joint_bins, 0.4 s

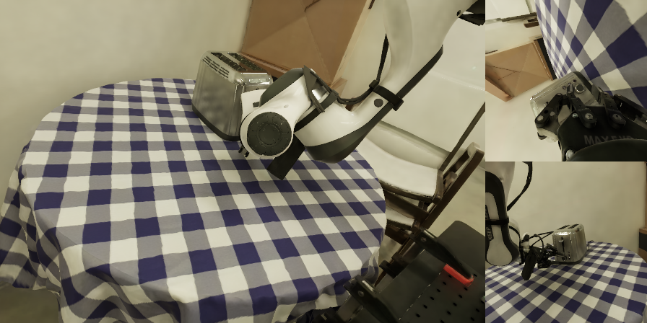R joints -36 58 36 -117 -140 109 79, 651 -105 57, 63 -62 -47, -5 57 -82, 48. Camera 177 417 426, 57 -60 -56, -60 -77 22

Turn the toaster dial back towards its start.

129 134 125 140 126 133 124 139
